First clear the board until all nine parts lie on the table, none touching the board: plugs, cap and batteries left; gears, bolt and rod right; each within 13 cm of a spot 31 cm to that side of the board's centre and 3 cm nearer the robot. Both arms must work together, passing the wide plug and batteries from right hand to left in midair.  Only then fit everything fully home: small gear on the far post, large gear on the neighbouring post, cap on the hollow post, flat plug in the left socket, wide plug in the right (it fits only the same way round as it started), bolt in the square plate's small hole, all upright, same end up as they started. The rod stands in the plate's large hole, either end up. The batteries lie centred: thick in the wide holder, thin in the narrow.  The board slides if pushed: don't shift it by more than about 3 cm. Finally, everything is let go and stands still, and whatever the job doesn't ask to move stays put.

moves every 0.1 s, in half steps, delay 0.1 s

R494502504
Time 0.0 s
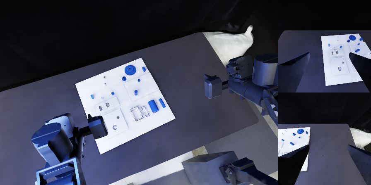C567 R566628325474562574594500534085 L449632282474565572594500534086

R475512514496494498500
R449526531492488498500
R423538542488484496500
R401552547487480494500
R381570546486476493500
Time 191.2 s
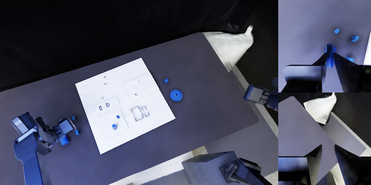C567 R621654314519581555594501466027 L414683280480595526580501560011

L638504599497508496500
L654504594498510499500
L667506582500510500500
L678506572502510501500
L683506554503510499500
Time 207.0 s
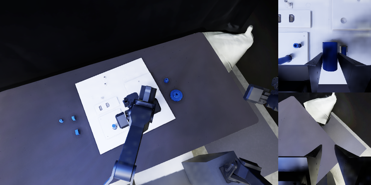C567 R621654314519581555594501466027 L496687304484594531590501543030

L500504500
L500506500
L500506500
L502506501
L500506500
L500508500
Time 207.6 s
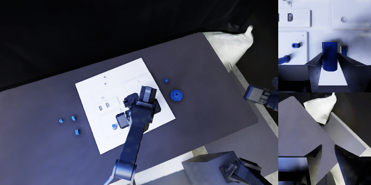C567 R621654314519581555594501466027 L496688304484594531590501543030

L500508500
L500508500
L501510498
L500510500
L502508501
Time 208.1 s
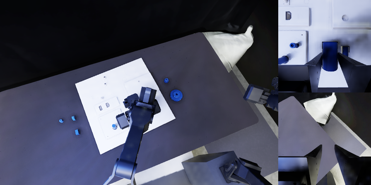C567 R621654314519581555594501466027 L496690304484594531590501543030

L502508501
L501510498
L499508502
L500506500
hold
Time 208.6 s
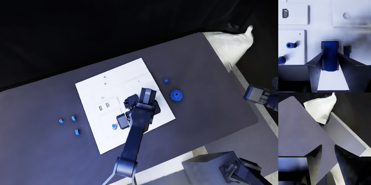C567 R621654314519581555594501466027 L496692304484594531590501543030

hold
hold
L501500498500500500514
L500500500500498500510
L500502500498500499505
L498500499500500500495
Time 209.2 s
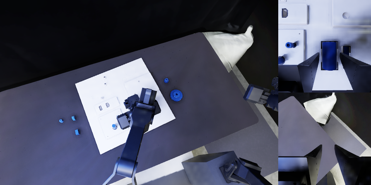C567 R621654314519581555594501466027 L497692304484594531590501543041

hold
hold
hold
hold
L500486500
L499476502
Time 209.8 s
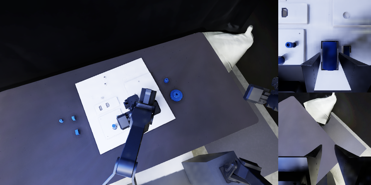C567 R621654314519581555594501466027 L497692304484594531590501543039

L499468502
L500470500
L501470498
L501470498
L500482500
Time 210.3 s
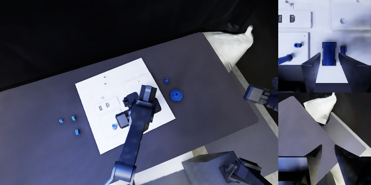C567 R621654314519581555594501466027 L496685304484594531590501543039

L502494501
hold
hold
L491500500
L462502501
L421508501501502498500
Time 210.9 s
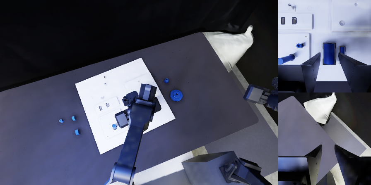C567 R621654314519581555594501466027 L494683304484594531590501543039

L385512497501504498500
L362512486505506498500
L346512473506506501500
L340512459510506503500
L344512445511506505500
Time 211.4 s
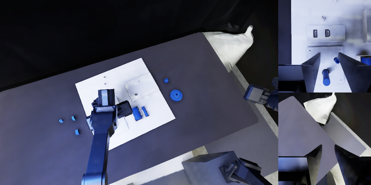C567 R621654314519581555594501466027 L459686300486592536592498540039

L357512434511506510500
L377508433511506510500
L399504437510504512500
L428504447508504511500
L460504467504502506500
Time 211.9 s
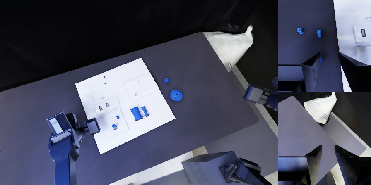C567 R621654314519581555594501466027 L430688285481587545593501536039

L487500487
hold
hold
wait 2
L500510500501500498495
L501516503503500499495
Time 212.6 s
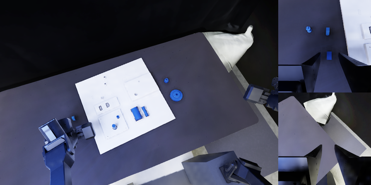C567 R621654314519581555594501466027 L429688283481587546594502535036

L502520501503500499495
L502520501
L500512500
L500510500
L500510500
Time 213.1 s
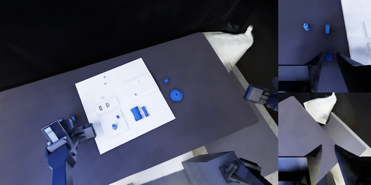C567 R621654314519581555594501466027 L429692283482587547593501536030

L499514497
L500510500
L503506499
hold
L500502500500500500495
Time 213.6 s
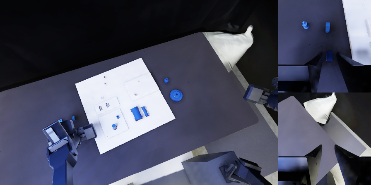C567 R621654314519581555594501466027 L429694283482587547593501536030

L498502499500500500495
L500500500500500500492
L501502498498498499492
L502502501498500499492
L499498502500500500495
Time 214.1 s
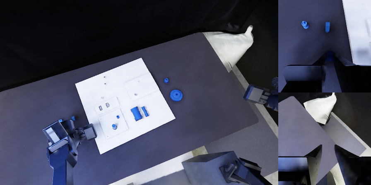C567 R621654314519581555594501466028 L429694283482587546593500536014

L499498502502500501494
hold
hold
hold
L500488500
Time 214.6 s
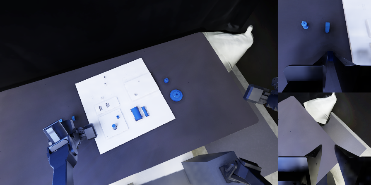C567 R621654314519581555594501466028 L429694283482587547593500536010

L499476497
L500470500
L500476500
L500488500
hold
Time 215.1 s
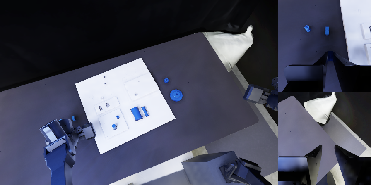C567 R621654314519581555594501466028 L429689283482587547593500536010

hold
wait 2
L507498517
L535496560496498498500
L574492608496494498500
L611492637499490497500
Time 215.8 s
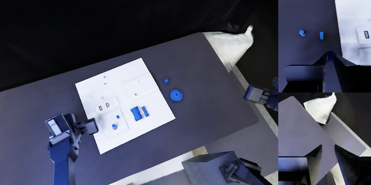C567 R621654314519581555594501466028 L436688294481587545593501537010

L634494635501490498500
L632494612503492499500
L595498569503494499500
L540498528
L504500504
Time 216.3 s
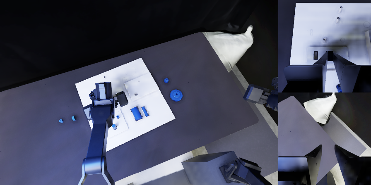C567 R621654314519581555594501466028 L461688316479587545591500542010

L496500500
hold
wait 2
L500504500
L499510497499500502500
L500512496
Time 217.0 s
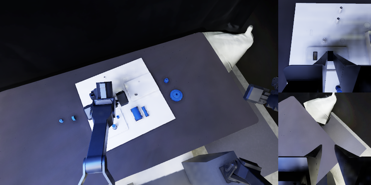C567 R621654314519581555594501466028 L461688316478587544590501543010

L499504497
hold
L499504502
L500504500
L500504500
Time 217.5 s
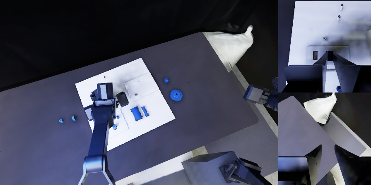C567 R621654314519581555594501466028 L461689316478587544590501543010

L500506500
L500508500
L498508499
L499508497
L500508500
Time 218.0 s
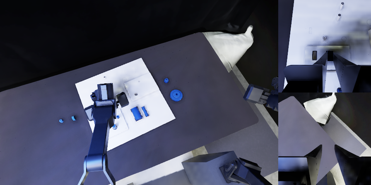C567 R621654314519581555594501466028 L461691316478587544590501543010

L500512500
L500512500
L498512499
L498510499
L498506499
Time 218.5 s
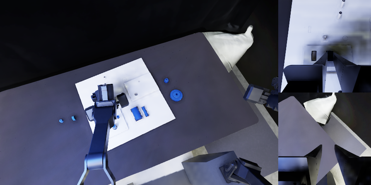C567 R621654314519581555594501466028 L461693316478587544590501543010

L501506498
L499504497
L498504499
L500504500
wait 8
L501502498500500500514
L500502500500500500514
L498502499500500500508
hold
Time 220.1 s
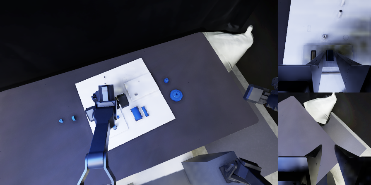C567 R621654314519581555594501466028 L461694316478587544590501543025

hold
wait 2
L502486501
L500474500
L500476500
L497476501
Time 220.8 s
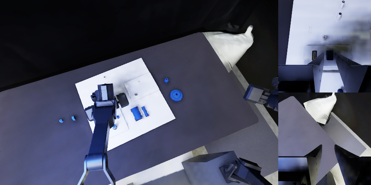C567 R621654314519581555594501466028 L461691316478587544590501543024

L500474500
L500478500
L499488502
hold
hold
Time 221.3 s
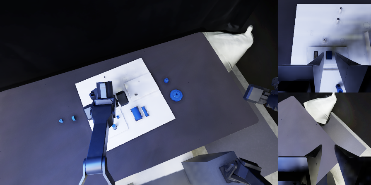C567 R621654314519581555594501466028 L461687316478587544590501543024

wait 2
L500500500499500502505
L480500495
L433502482497504501500
L374508462496508500500
L341506442498512499500
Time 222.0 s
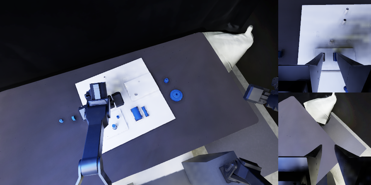C567 R621654314519581555594501466028 L452687314478587543591502542029

L340504430502512501500
L367502430503510504500
L417502450501508503500
L466500479
L495500497
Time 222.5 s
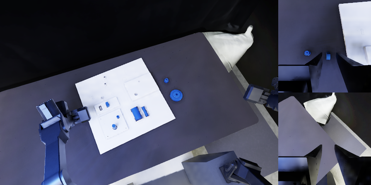C567 R621654314519581555594501466028 L421688300482587546594502534029

hold
hold
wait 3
L500508500
L498514499
L500518500
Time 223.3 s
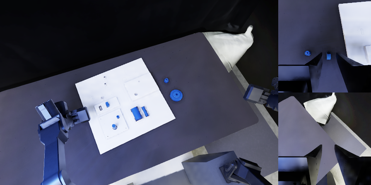C567 R621654314519581555594501466028 L421689300482587546594502533029

L501516498
L501514498
L503516499
L500514500
L498512499
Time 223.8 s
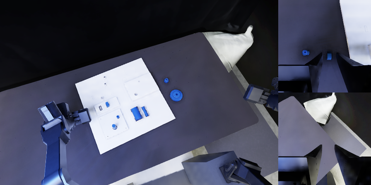C567 R621654314519581555594501466028 L422692300482587546594501533029

L501512498
L501508498
L498504499
hold
L500500500501500498495
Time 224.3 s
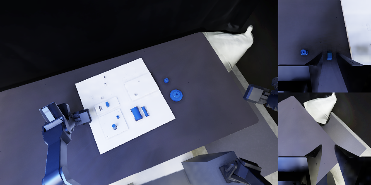C567 R621654314519581555594501466028 L422694300482587546594501533029

L500500500501500498495
L500502500500500500492
L500500500500500500492
L498500499500500500492
L500500500500500500495
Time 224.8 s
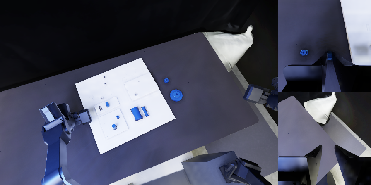C567 R621654314519581555594501466028 L422694300483587546594501533013

L502502501500500500494
L500502500500500500495
L500500500500500500495
L500500500500500500495
L498488499500500500506
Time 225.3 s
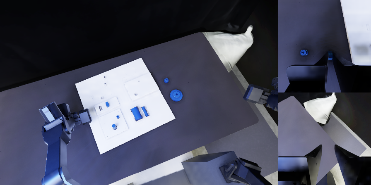C567 R621654314519581555594501466028 L422694300483587546594501533006

L500476500
L502474501
L502484501
L500494500
hold
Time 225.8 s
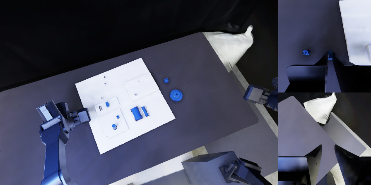C567 R621654314519581555594501466028 L422690300483587546594501533006

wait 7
L514500507
L546496525498496499500
L590492544499490497500
L618486554501486498500
L627484549501486498500
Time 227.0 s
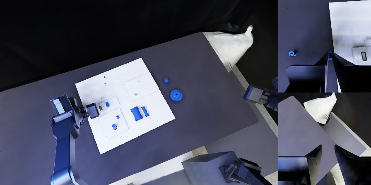C567 R621654314519581555594501466028 L437689307481587545592501538006

L613486538503488499500
L574488521502492501500
L530494508
L504498502
hold
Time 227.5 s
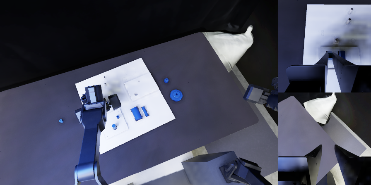C567 R621654314519581555594501466028 L453686312477587544590501544006

hold
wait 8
L501504498
L500510500
L501514498
L501512498
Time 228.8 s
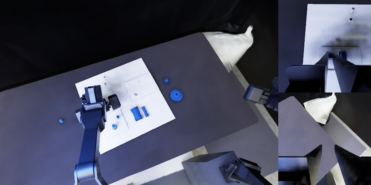C567 R621654314519581555594501466028 L452688312477587544590501544006

L501512498
L498506499
hold
L501502498
L503506499
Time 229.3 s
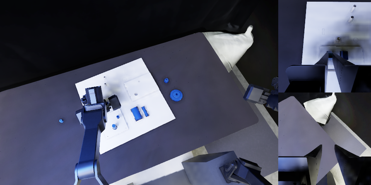C567 R621654314519581555594501466028 L452689312477587544590501544006

L500508500
L500506500
L501506498
L502504501
L500506500
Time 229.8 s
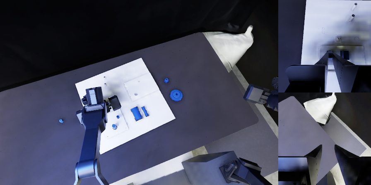C567 R621654314519581555594501466028 L452690312477587544590501544006

L501510498
L502508501
L500510500
L500510500
L500508500
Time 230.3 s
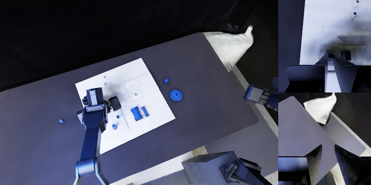C567 R621654314519581555594501466028 L452693312477587544590501544006

L500506500
L501504498
L501504498
L501504498
L501504498
hold
hold
hold
L501504498
hold
L503504499
hold
hold
L501504498
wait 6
L498502499500500500515
L500500500501500498515
L500500500501500498509
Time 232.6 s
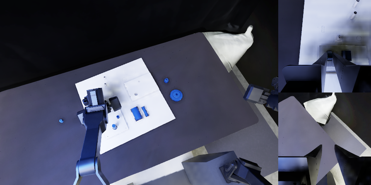C567 R621654314519581555594501466028 L453693312477587544590501544018

hold
hold
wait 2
L500488500500500500506
L499476502500500500506
L499470502
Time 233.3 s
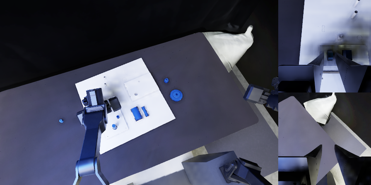C567 R621654314519581555594501466028 L452692312478587544590501544025

L500472500500500500505
L500472500500500500505
L502472501
L501482503
L498494499
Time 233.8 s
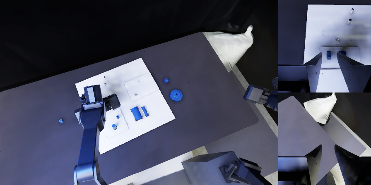C567 R621654314519581555594501466028 L452685312478587544590501544032

hold
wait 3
L479502498
L425508490500492500500
L359514470499484502500
L318518448499478502500
